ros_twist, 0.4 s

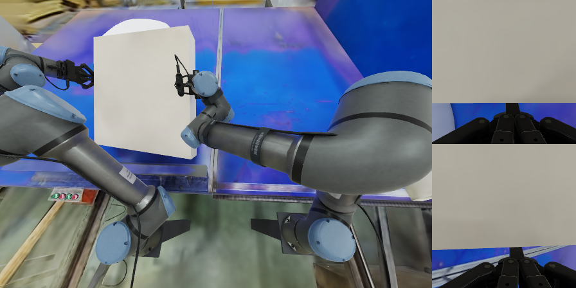R 670 114 270, 75 26 -61, 63 0 77, 0. L 758 655 254, 50 -47 -73, -77 14 -62, 0. Camera 70 1 749, 47 2 -88, -1 -100 -3

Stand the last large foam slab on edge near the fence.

right_twist: {linear: {x: -0.030, y: -0.008, z: 0.050}, angular: {x: -0.03, y: -0.19, z: -0.01}}
right_gripper: {position: 0.000}
left_twist: {linear: {x: -0.026, y: -0.007, z: 0.050}, angular: {x: -0.02, y: -0.12, z: 0.00}}
left_gripper: {position: 0.000}
